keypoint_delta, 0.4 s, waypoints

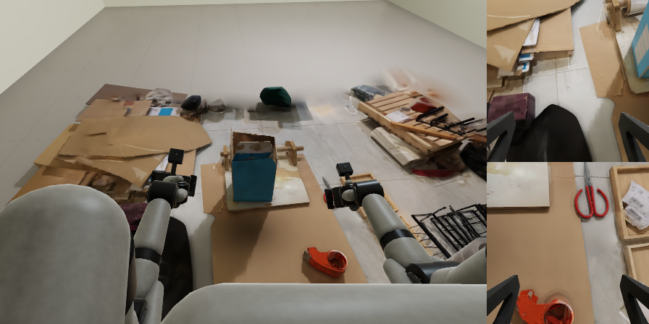R 346 700 505, 9 83 54, 99 -14 5, 89. L -228 627 521, -13 67 73, 98 20 -1, 89. Base. Camera 1001, 0 72 70, 100 0 0

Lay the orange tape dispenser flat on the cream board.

R509531509495513468487524472 L500497500500501499500501499 B500500500
